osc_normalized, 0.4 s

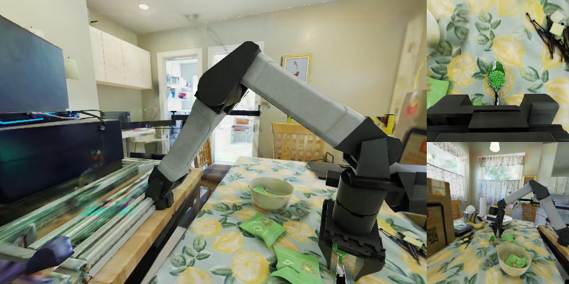R 408 -72 14, 14 34 -93, 92 -40 -1, 38. Camera 216 -388 316, -18 96 -19, 98 19 0

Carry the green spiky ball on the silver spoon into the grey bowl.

[-0.001, -0.003, -0.001, 0.000, 0.000, 0.000, -0.02]
